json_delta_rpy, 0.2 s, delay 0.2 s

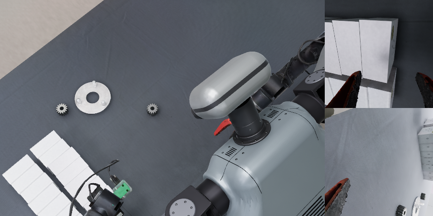R 156 -96 102, 6 80 -60, 32 55 77, 91. L 232 363 138, 26 1 -97, -97 -5 -26, 58. Camera -81 399 1390, 32 -28 -90, -66 -75 0

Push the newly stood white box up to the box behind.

{"left": {"position": {"x": 0.6, "y": 0.4, "z": 0.4}, "rotation": {"roll": -0.1, "pitch": 0.0, "yaw": 0.0}, "grip": 1.00}}
